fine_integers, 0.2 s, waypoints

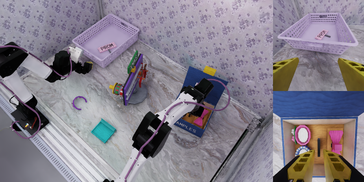R 515 -301 92, 36 7 -93, 20 -98 0, 19. L 385 339 71, 88 20 -43, 20 -98 -4, 93. Camera -68 -481 1057, 42 38 -82, 67 -74 -1
51538,-30055,9248,-30397,-3074,-5759,1902,38465,33872,7122,-25329,-2289,-15949,9300

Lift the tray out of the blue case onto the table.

51658,-30101,8652,-30381,-3109,-5867,1848,38472,33876,7137,-25324,-2291,-15955,9300
